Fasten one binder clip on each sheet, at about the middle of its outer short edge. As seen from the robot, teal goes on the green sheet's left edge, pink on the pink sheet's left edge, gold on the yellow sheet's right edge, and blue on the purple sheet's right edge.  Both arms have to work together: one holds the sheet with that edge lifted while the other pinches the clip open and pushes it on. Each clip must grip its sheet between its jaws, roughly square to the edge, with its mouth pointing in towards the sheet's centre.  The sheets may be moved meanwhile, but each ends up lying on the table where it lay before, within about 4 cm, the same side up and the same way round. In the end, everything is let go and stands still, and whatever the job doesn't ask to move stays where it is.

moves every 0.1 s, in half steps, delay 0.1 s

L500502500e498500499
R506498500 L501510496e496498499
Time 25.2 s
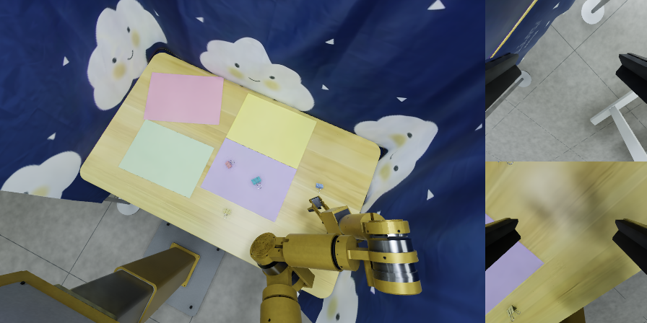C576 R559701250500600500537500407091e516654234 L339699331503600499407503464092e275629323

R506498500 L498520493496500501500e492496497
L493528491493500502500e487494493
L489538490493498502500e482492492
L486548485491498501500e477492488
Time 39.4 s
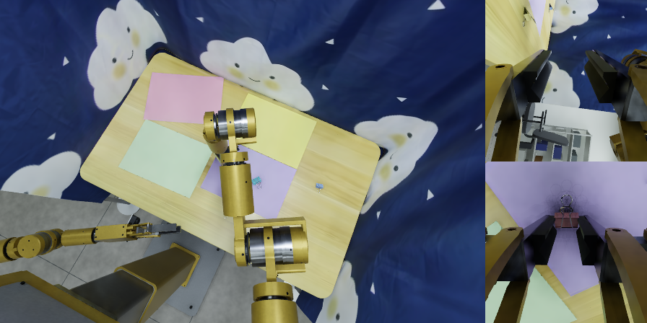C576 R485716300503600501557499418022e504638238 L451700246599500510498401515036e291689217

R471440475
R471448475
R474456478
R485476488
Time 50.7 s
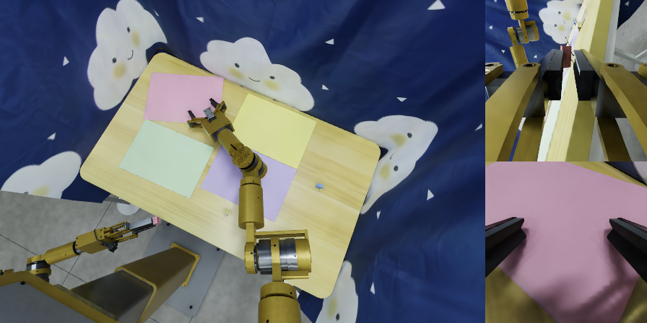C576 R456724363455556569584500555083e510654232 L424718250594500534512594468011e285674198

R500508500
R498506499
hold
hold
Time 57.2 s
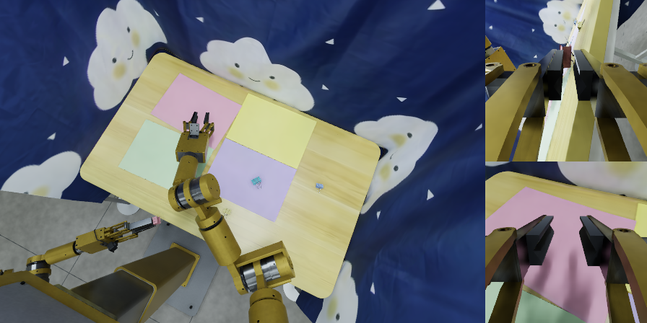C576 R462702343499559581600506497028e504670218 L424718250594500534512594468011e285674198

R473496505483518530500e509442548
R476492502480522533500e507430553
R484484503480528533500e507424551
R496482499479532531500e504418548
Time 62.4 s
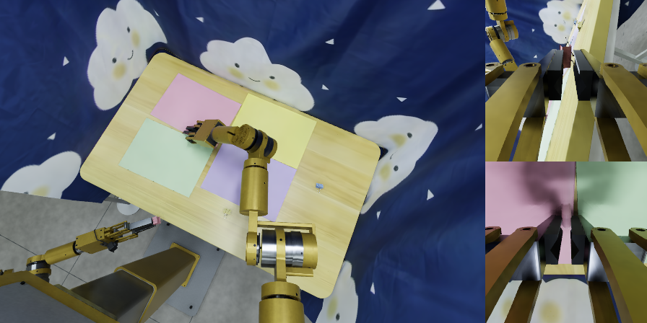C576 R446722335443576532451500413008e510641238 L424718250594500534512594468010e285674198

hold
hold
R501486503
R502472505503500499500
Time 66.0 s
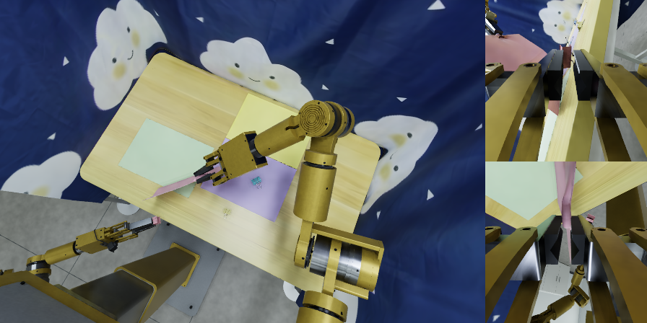C576 R471673278437575482536509407008e536634237 L424718250594500534512594468010e285674198

R525536441482500492500
R518544455486500493500
R509548474491500497500
R503550491
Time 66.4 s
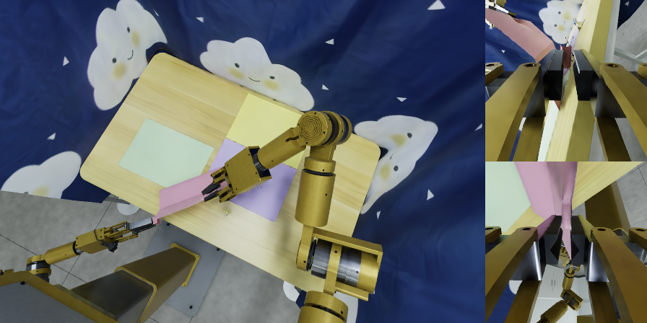C576 R474680269440576475536497407008e538639235 L424718250594500534512594468010e285674198

R501538498
R501524498
R500510500e510498497
Re509494499
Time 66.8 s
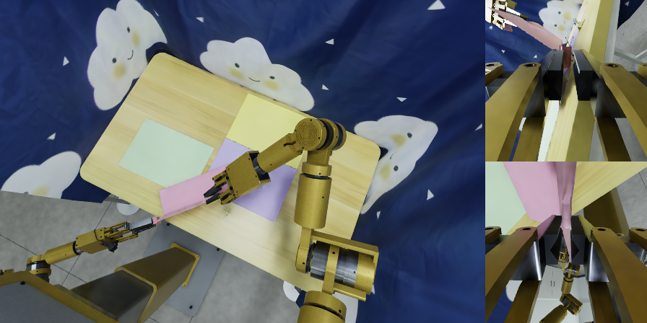C576 R474686268440576474536497407008e539643233 L424718250594500534512594468010e285674198

hold
hold
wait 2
L495500509504500501500
L491500520
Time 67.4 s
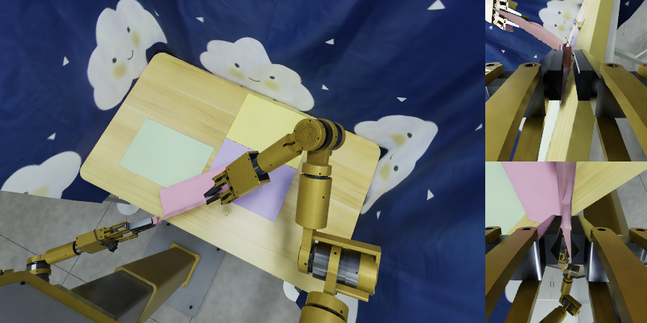C576 R475687268441576474537497407008e540642233 L423718251594500534512594468010e285675198

L495500526506500500500
L502498526506500500500
L510500518e496518524
L515500512e498518523
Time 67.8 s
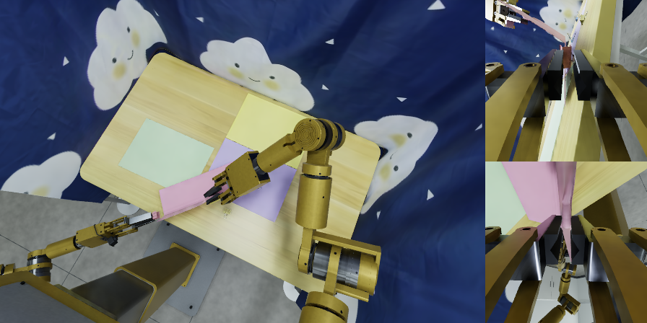C576 R475687268441576474537497407008e540642233 L423718255594499534511595471010e284676200

L512496502
L504498501
hold
hold
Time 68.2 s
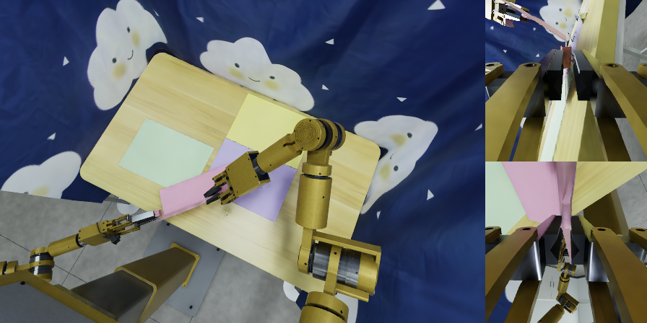C576 R475687268441576474537497407008e540642233 L425717256594499534511595472010e284678203

hold
L504500501
L508500503502500501500
L513500507
L516500508
L518498508
L518498508e507514517
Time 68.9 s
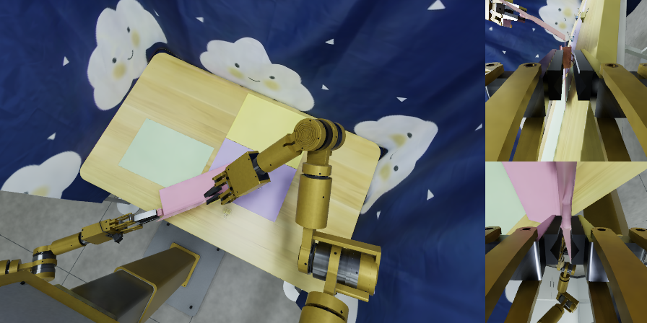C576 R475687268441576474537497407008e540642233 L428718258594499534511596472010e286680204

L516498508e504514518
L515498505
L509498503
hold
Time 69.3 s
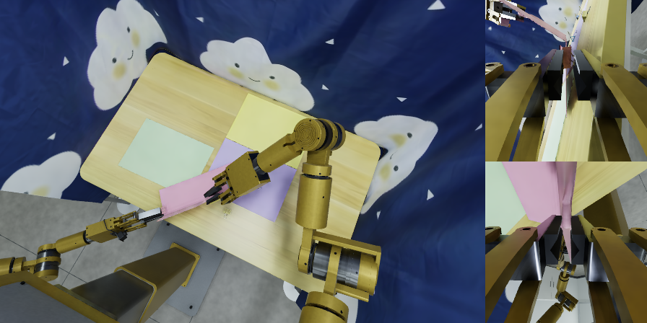C576 R475687268441576474537497407008e540642233 L430717259594499534511595472011e287681206

hold
hold
L501506496
L503510491
L503508492
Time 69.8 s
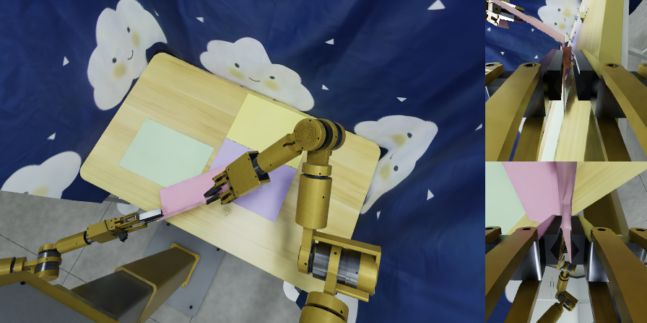C576 R475687268441576474537497407008e540642233 L431718258594499533511596472011e287681206

hold
L499498502502500501514
L499496502
L499496502
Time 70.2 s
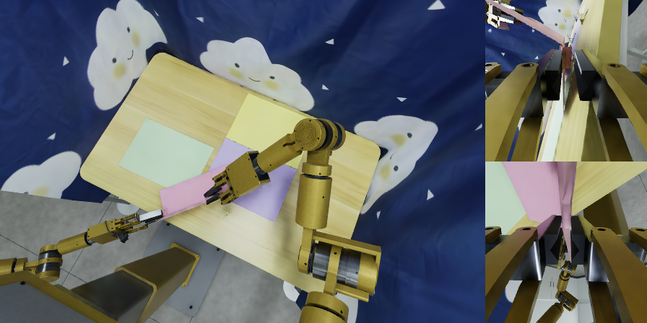C576 R475687268441576474537497407008e540642233 L431718258594498533511596473016e288682206

L499498502500500500496e490504511
L499498502e489506513
L498496499
L500494500500500500507
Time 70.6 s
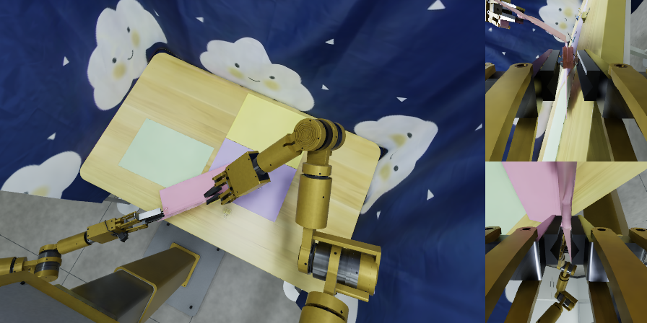C576 R475687268441576474537497407008e540642233 L431717258594498534511596473018e287682207

L500496500500500500507
L500498500500500500505
hold
L499496502498500499508
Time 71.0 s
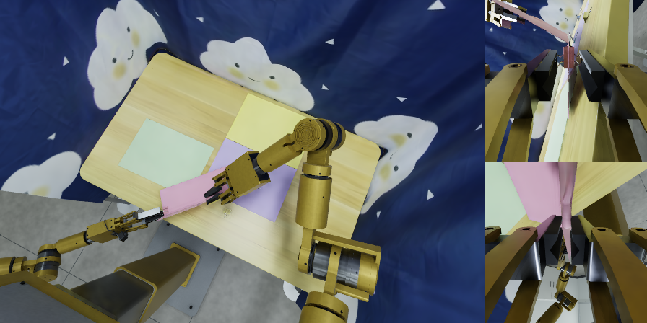C576 R475687268441576474537497407008e540642233 L431717259594498534511596473023e286682207

L499494502498500499508
L491496497500500500506
L483498494e478498509
L472500488e469494510
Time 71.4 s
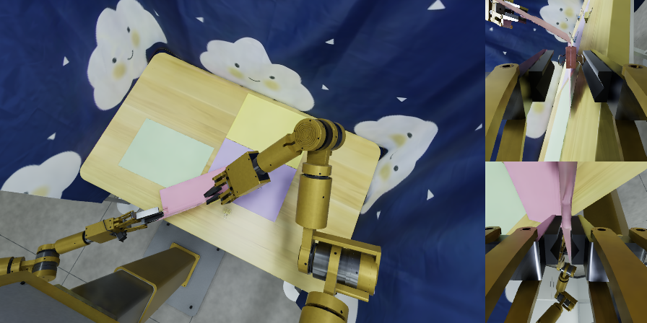C576 R475687268441576474537497407008e540642233 L430716258594499534511596473030e285681207

L464498483
L469502485
L476502490
L487502493
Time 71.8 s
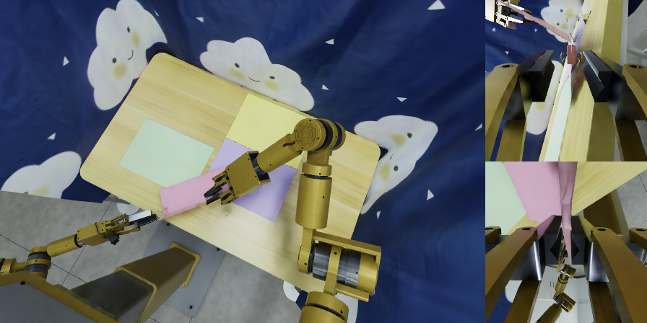C576 R475687268441576474537497407009e540642233 L424716256594498534511596473031e280680208

L495502496
hold
hold
hold
R498490506
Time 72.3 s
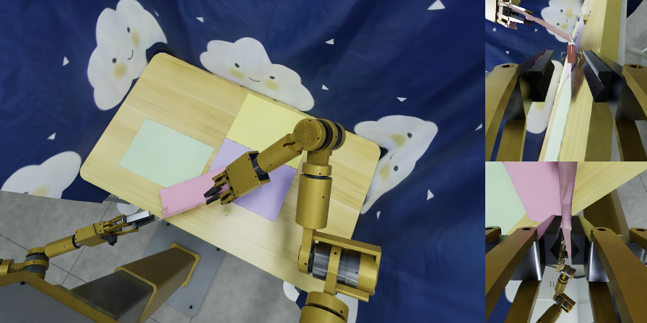C576 R475687268441576474537497407009e540642233 L423716255594498534511596473031e279679208

R496480511502500501500
R488458530508500503500
R481444542511500504500
R474440557515498505500
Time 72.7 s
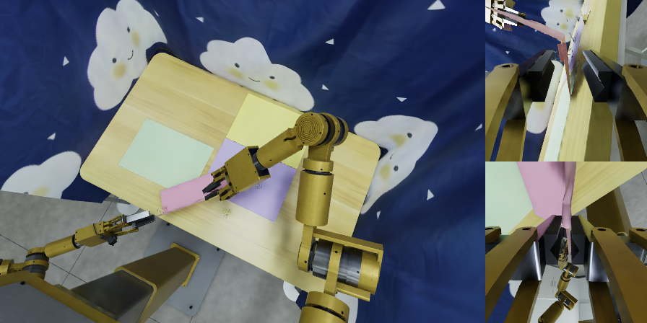C576 R473681272440576476536500407009e538637235 L423716255594499534511596473031e279679208

R471444566516498508500
R471448564516500508500
R473456560517500506500
R478456550515500505500
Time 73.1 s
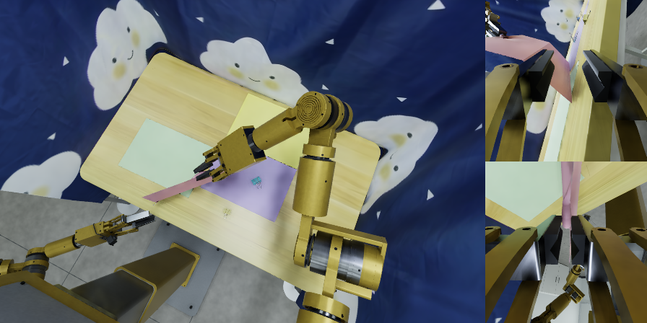C576 R467670287436575486536514408009e534626239 L423716255594499534511596473031e278679208

R482452540511502506500
R485452542509504503500 L507496498485502495512
R487450544509506503500 L514490496469502491512e492508518
R485462556511508504500 L523480493444506485508
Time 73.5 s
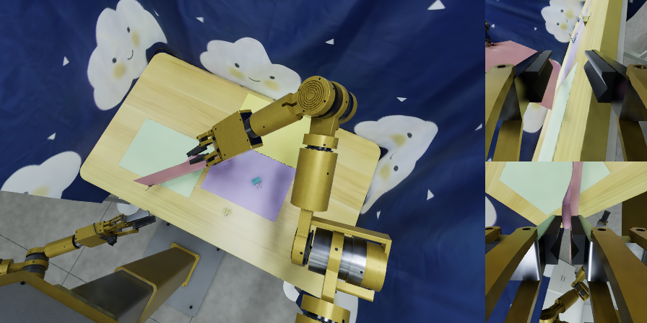C576 R464661296433574494533522408009e531618241 L424715255594500533514591462041e278680209

R483478566515510505500 L530472487423508477500
R477490577517514506500 L534468488419508476500
R475498589519516507500 L536468489417508475500
R473502596521518505500 L536468489416508473500
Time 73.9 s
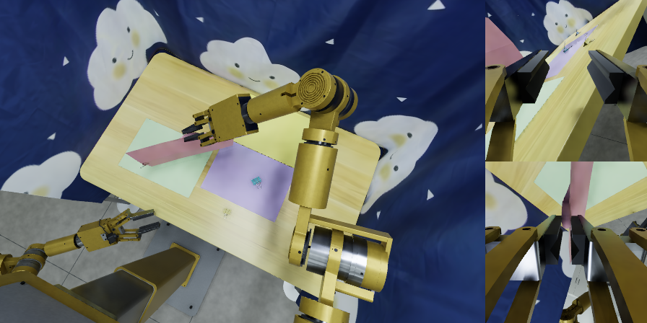C576 R461658310431572508524533409009e529615241 L430711253596502528522556420042e277682214

R471502600521518505500 L536468489416508475500
R471504602524518504500 L534472488417508477500e516514514
R469502601524518504500 L532476492416506479500
R469506599524518504500 L530484493415504483500
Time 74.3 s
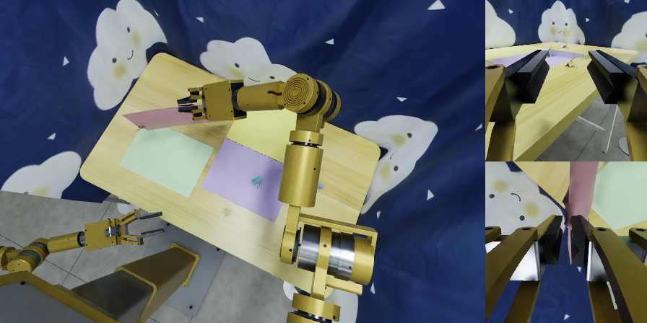C576 R456658333431566530510549414009e525619242 L437706250598501522522491403042e279685219

R468504597525518502500 L528484493412504484500
R470508585523514502500 L527486495412504486500
R470510574519512500500 L527486497412504486500
R476522557515510501500 L527484501412502486500
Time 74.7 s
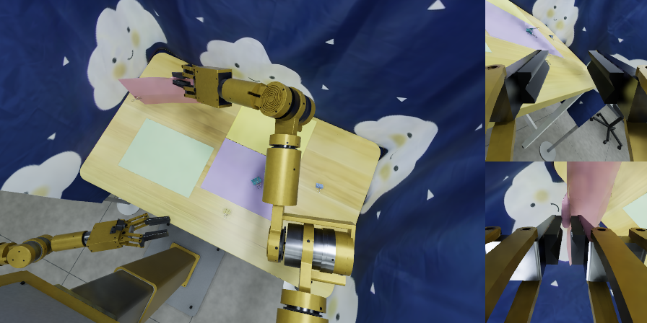C576 R450659356436557552497566425008e519624242 L443704247599503516512425436042e284686216

R477530541511508500500 L528486499412504484500
R485544518502506501500 L527486501414502485500e534504488
R487548502497504501500 L527488497417504488500
R491542471485502501500 L520490498438502491500
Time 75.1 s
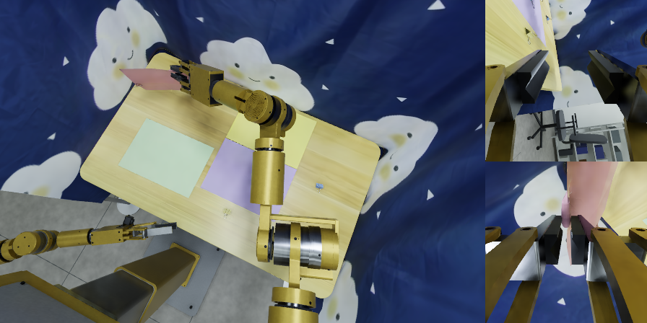C576 R447665361438554557494569427008e515627241 L448702246599502511503401488042e290686212

R493538442472500501500 L515494505456500493500e509510516
R495526428468500501500 L508496501479500495500e493516532
R497524418463500502500 L503498497
R497534416466498501500
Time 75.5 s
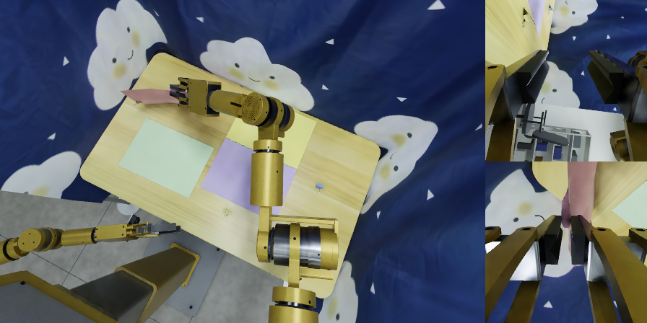C576 R445674345437566542492548413009e516629241 L450700246599500510498401515042e293687212

R499542419470498500500
R499556425472500501500
R497568431474500502500 Le493506514
R498576440478500501500 Le492506518
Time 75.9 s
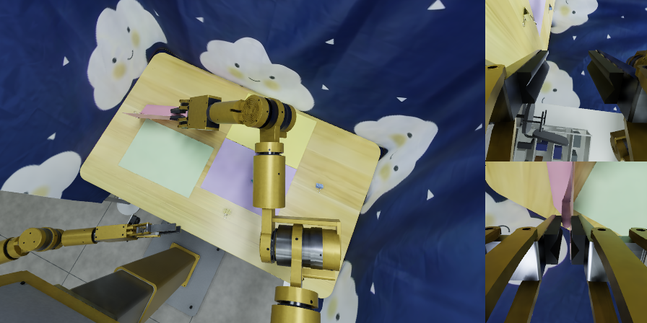C576 R444682331437572528492530405009e518631240 L451701246599500511498401515042e293687213

R497582448483500500500 L499498496
R498580446483500500500
R497576442483500500500
R498572440483500500500
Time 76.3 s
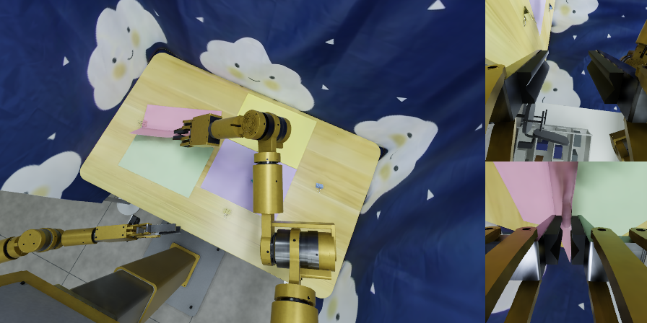C576 R444698320436575519492518402009e519640238 L450701245600500510498401514042e292688215

R496572437483498500500
R497572454491498501500 Le493506514
R499572472 Le493506514
R502556501507500498500
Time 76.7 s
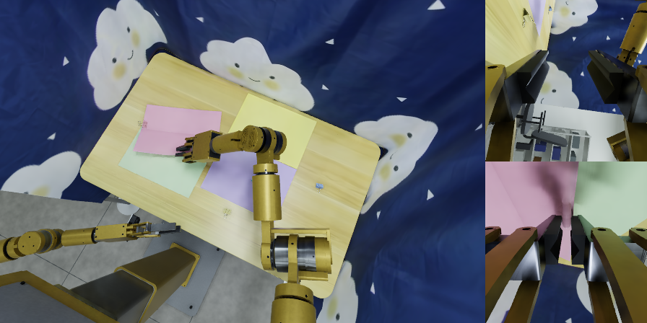C576 R443712310436576512492509401009e520649234 L450700246599499511498401515042e292688216

R502536526515500499500
R503516546523500500500
R504510554528502499500
R505506559529502497500
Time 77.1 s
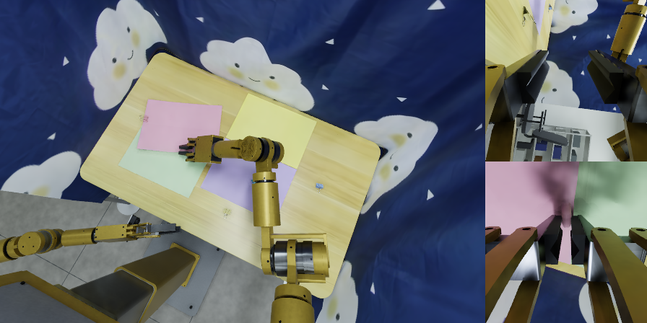C576 R443718316436574522492523403009e521656230 L450700246599499510498401515042e291689216

R504506556529500497500
R504504556528500499500
R504506556528500499500
R503508558528500499500
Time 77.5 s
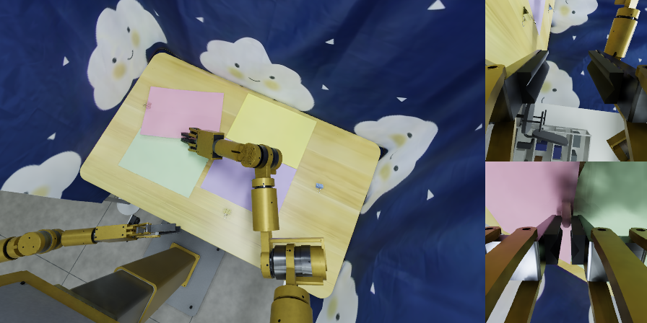C576 R445718332438567541493547412009e520660228 L450700246599499510498401515042e291689217

R501506558528500499500 Le496504511
R500506553526500498500 Le496504511
R500506549523500500500 L499500496
R497504533515502501500
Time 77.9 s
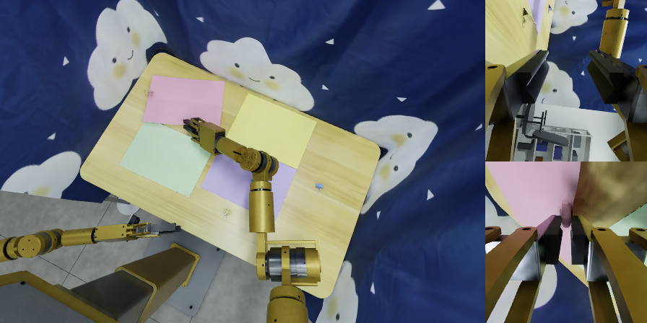C576 R445719343438559552494563423009e517662226 L450700246599499510498401514042e291689218

R498504518508502501500
R497502508
hold
hold
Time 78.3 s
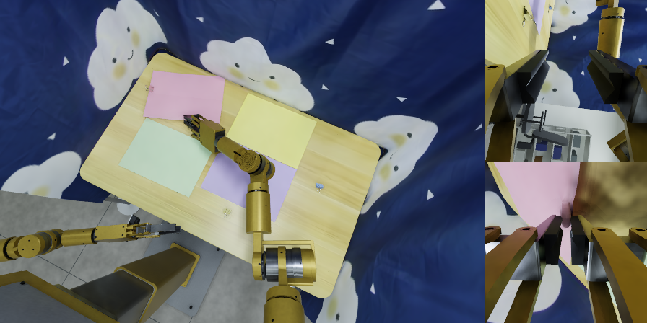C576 R445719346439555556494568427008e515663226 L450700246599499510498401515042e291689218

hold
hold
R500494500500500500516
R500490500500500500516
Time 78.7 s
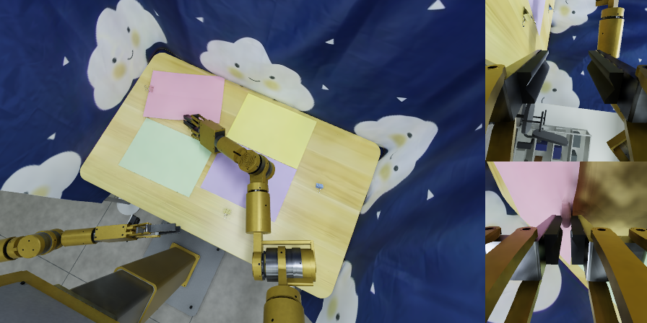C576 R445719346439555556494567426010e515663226 L450700246599499510498401515042e291689218

R503490499500500500512
R505490498
R508484494
R512480491
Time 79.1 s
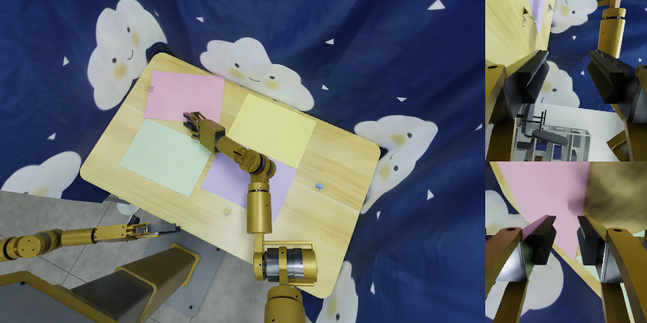C576 R445717346438555556493567426023e516663226 L450700246599499510498401515042e291689218

R510482495500500500527
R506484500500500500527
R505474498501496498517
R508464494502494494500
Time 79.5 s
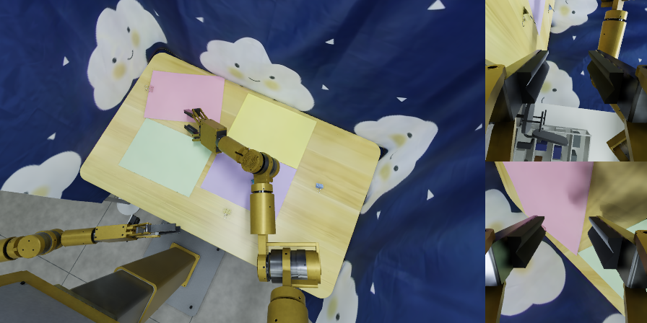C576 R446713344438556555493567426048e519663226 L450700246599499510498401515042e291689218

R531464477503480484500
R551470458504464476500
R577472449505452468500
R591476439506442460500
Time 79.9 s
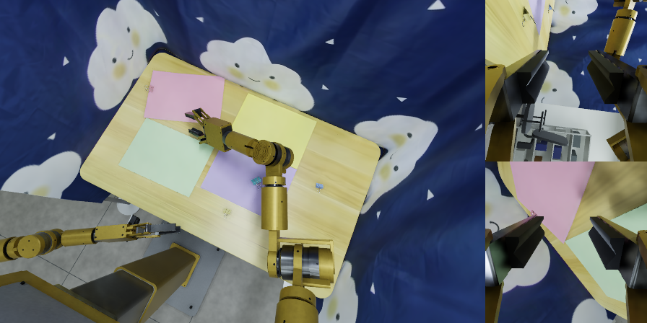C576 R455707334435565540525567430049e526653231 L450700246599499510498401515042e291689218

R598472439508440458500
R594470437508440460500
R593478435506442460500
R589482434506442460500
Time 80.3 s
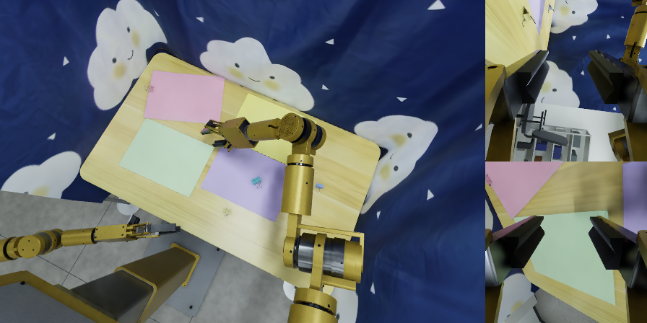C576 R475705319445582515571555456049e531634238 L450700246599499510498401515042e291689218

R587496433506440458500
R587508433506438458500
R588518431506438460500
R588522429506438460500
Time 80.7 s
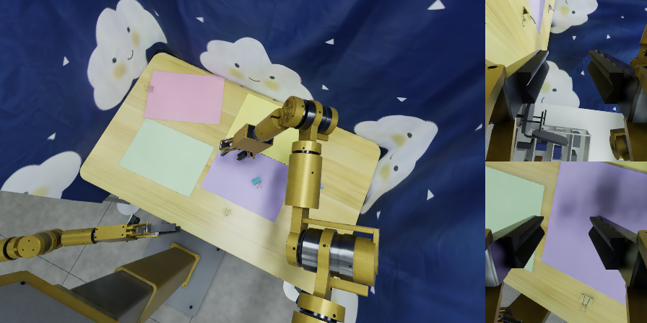C576 R491706305466594499594534492049e532624239 L450700246599499510498401515042e291689218

R587524433508442460500
R584526434508444460500
R566522451504458470500
R545514467502472482500
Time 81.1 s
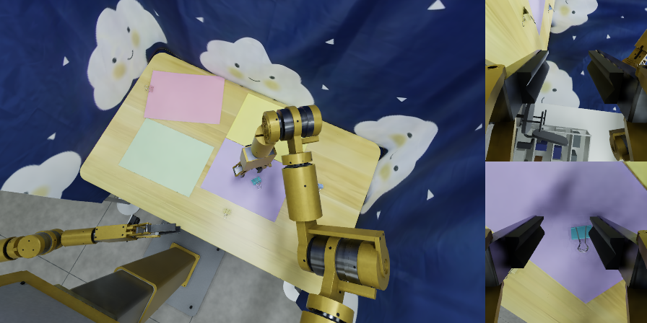C576 R508710292495600496594506534049e539630236 L450700246599499510498401515042e291689218

R522506486501488492500
R508504496
hold
hold
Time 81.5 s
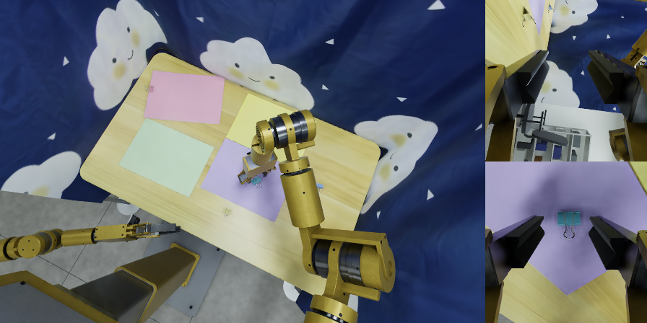C576 R512711289501600496591501542049e541631235 L450700246599499510498401515042e291689218

hold
R500506500
R502512501500496500500
R502528501500492500500
R502542501500492500500
R501542496498494499500
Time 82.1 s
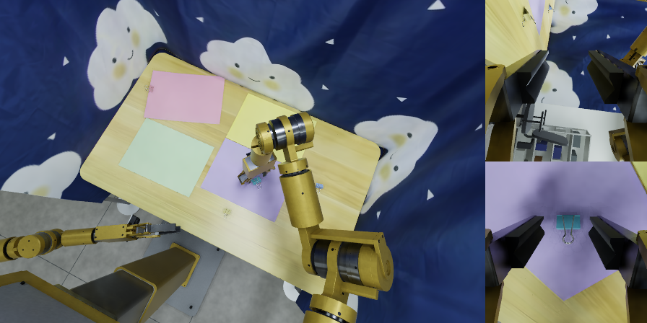C576 R512715290501600497589501546049e541633234 L450700246599499510498401515042e291689218

R501534496
R501528498
R499526497
R499520497
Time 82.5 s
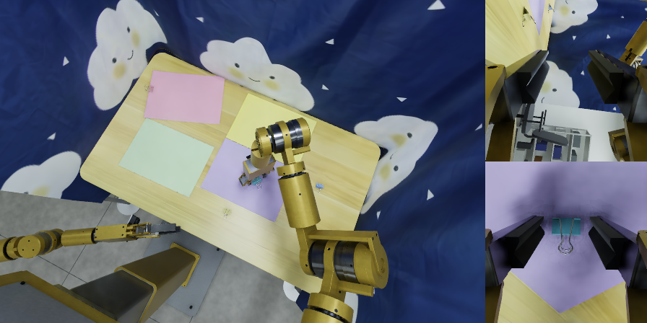C576 R512722289501600496588501547049e541636234 L450700246599499510498401515042e291689218

R501512498
R500506500
hold
R500500500500498500476
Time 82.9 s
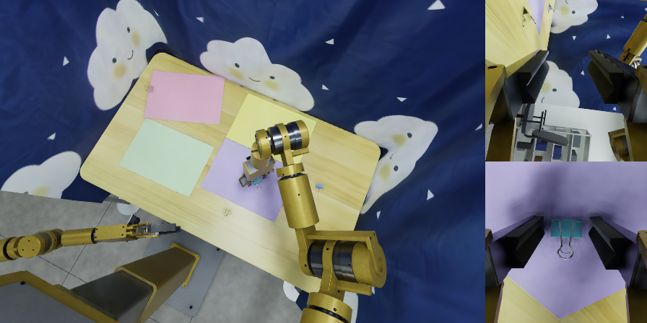C576 R512724289501600496588501547049e541637233 L450700246599499510498401515042e291689218

R500500500500498500476
R500500500500500500484
R498500499
hold
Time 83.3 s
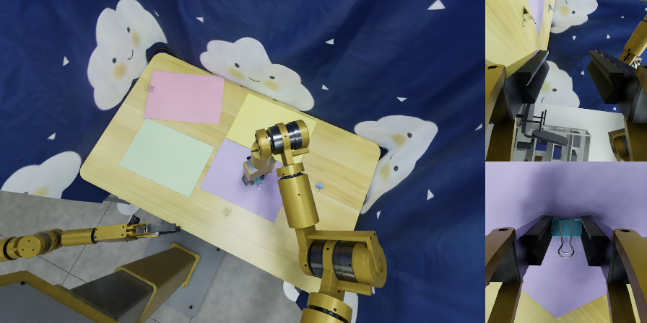C576 R513724289502600496588500547029e541637234 L450700246599499510498401515042e291689218

hold
R500484500500500500506
R498470499
R491454501
R485446499
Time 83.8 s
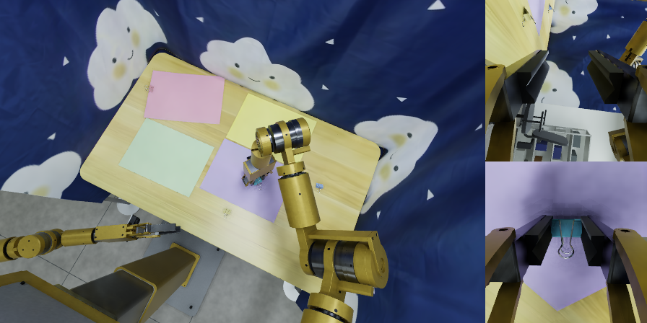C576 R513720288502600495588501547029e541635234 L450700246599499510498401515042e291689218

R471440498
R459438496
R459446496
R465456496
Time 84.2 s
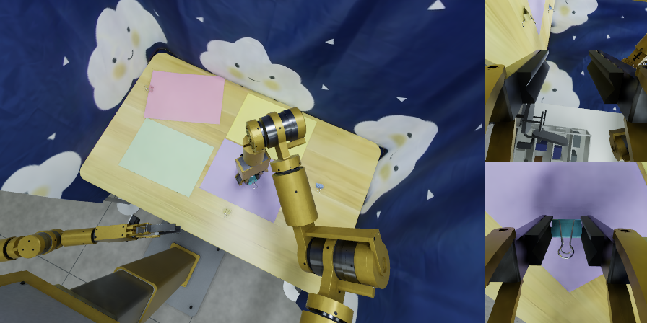C576 R507708287502600495588501547029e538630236 L450700246599499510498401515042e291689218

R481476500
R493492502
hold
hold
